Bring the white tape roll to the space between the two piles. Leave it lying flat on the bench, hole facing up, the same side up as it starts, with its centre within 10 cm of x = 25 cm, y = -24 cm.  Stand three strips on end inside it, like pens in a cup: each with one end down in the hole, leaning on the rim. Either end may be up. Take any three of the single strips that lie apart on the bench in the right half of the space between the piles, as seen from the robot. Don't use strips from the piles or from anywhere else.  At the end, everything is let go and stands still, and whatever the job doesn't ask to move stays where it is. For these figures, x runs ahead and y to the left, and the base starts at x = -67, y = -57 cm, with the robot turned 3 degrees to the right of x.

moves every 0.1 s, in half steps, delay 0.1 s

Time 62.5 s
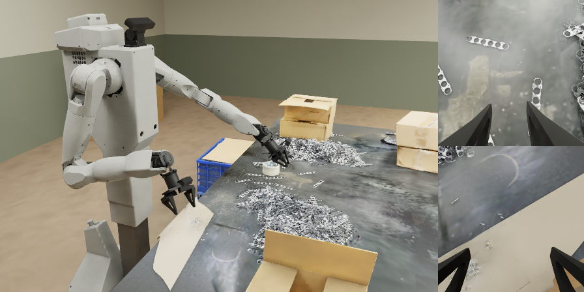C520 R467691594542579456427501432090e345676652 L591696713559577475456505410038e481631800 E500533

L514528460505510517500
L513538458507514521500
L517534467508510518500
L511524463502508510500
L508526473500506506500e525486466
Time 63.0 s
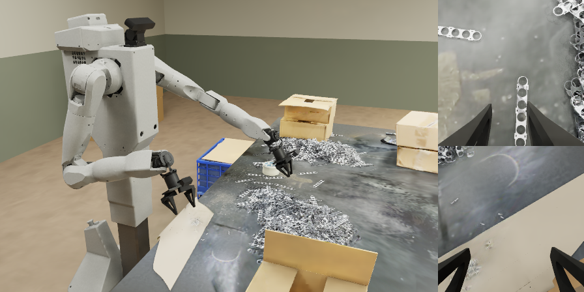C520 R467691594542579456427501432090e345676652 L594704705544586473447501415038e488631787 E500533

L504532490502504506500e522484474
L508520492502502506500
L512508493
L508508488501502502500
L499514487
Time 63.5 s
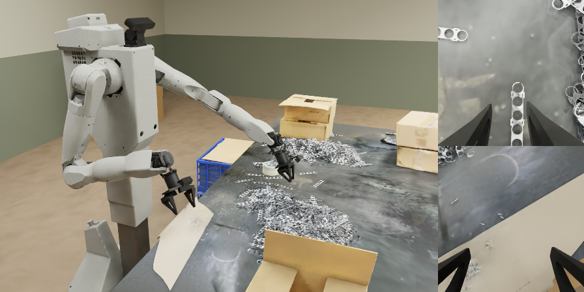C520 R467691594542579456427501432090e345676652 L595710703540588473446499416038e491629781 E500533

L499518492503502503500
L499516492e512488486
L501512493501502502500e512484488
L506498493
L510490498
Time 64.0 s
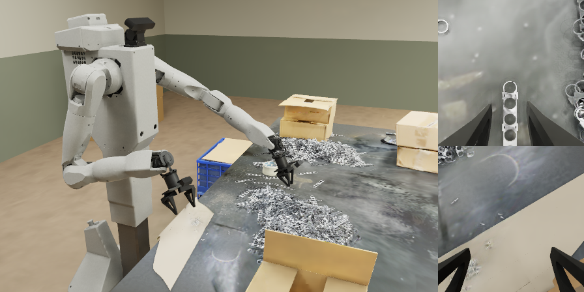C520 R467691594542579456427501432090e345676652 L594714702537589473444498417038e493628778 E500533

hold
hold
hold
L502510495
L504516490
L503518486
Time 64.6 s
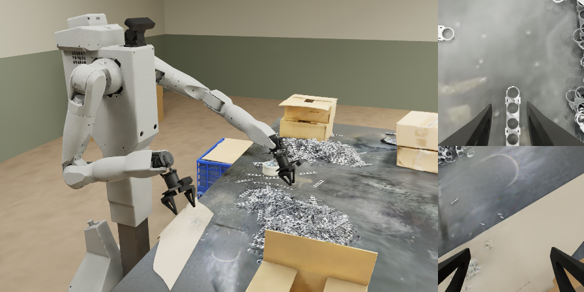C520 R467691594542579456427501432090e345676652 L595715702537589474445499416038e493628777 E500533

L499516481
L501508487
L501504493
L502504499e507488497
L503506501e507486497
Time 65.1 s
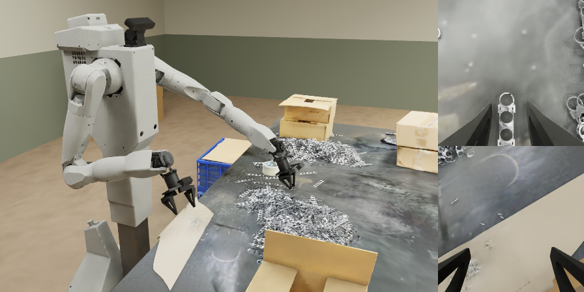C520 R467691594542579456427501432090e345676652 L595719699537589474444499417038e493629774 E500533

L504500500
L500500500
L500500500500500500500 B500500500
L497496493
hold
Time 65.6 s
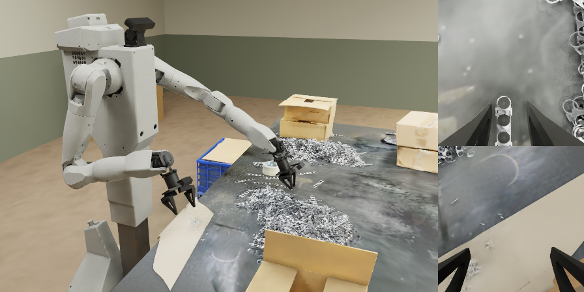C520 R467691594542579456427501432090e345676652 L595717698537588472444497417038e494628773 E500533

hold
hold
L502504506503500501500
L506506510504500500500
L506504508
L503500501
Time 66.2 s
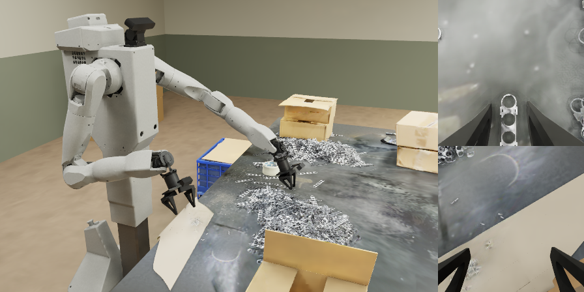C520 R467691594542579456427501432090e345676652 L596719700537589474445499417038e494628773 E500533

L502498495
L500500496
L500502496
L498502496e507490497
Le507488497
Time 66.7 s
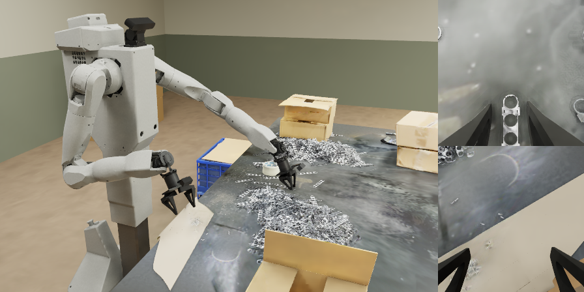C520 R467691594542579456427501432090e345676652 L596719700537589474444499417038e494628772 E500533

L501496497
L502496499
hold
hold
hold
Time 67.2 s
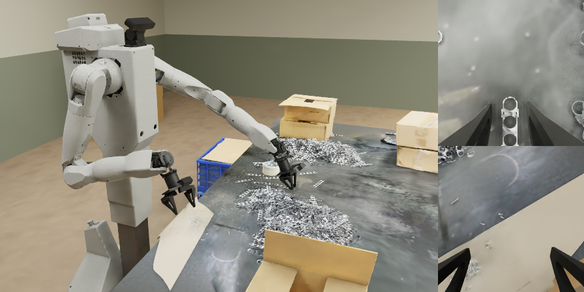C520 R467691594542579456427501432090e345676652 L596718699537589474444499417038e495627772 E500533

L500500500
L502502499
hold
L500504500
L498504496502500499495
L498502494502500499495
L498500494500500500492
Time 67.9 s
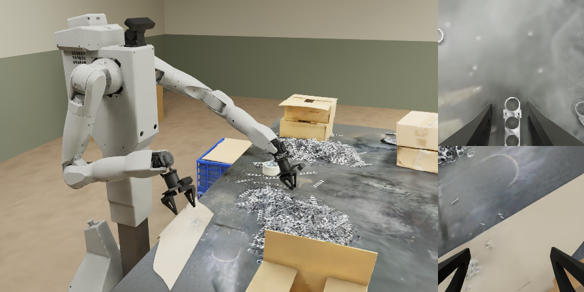C520 R467691594542579456427501432090e345676652 L597719700538589474444499417034e495627772 E500533

L498500496500502500492
L499500498500500500492
L499500498500500500492
L499500498500500500492
L499498498500500500492
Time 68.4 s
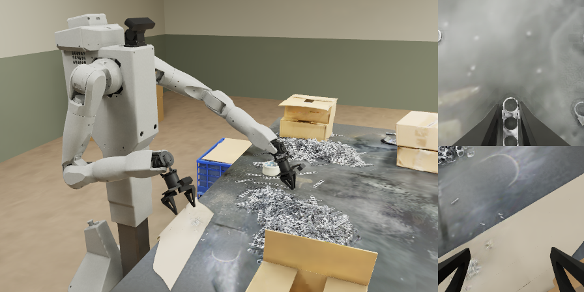C520 R467691594542579456427501432090e345676652 L597719700538589474444500417021e495627772 E500533

L499498498500500500492
L500500500500500500492
L500500500500500500495
L500500500500500500495
L500480500500500500506
